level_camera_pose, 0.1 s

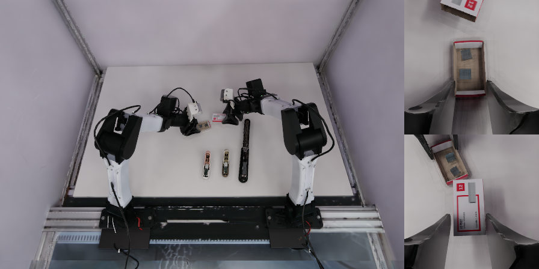R 69 897 589, -85 51 13, 11 -7 99, 38. L -54 938 563, 82 52 23, 27 -1 -96, 35. Camera 957, -3 87 49, 100 3 0
R517724397415551513511493599038 L486734391582552523527499404035

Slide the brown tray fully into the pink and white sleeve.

R518731393414551501501501600035 L486734391582552523527499404032
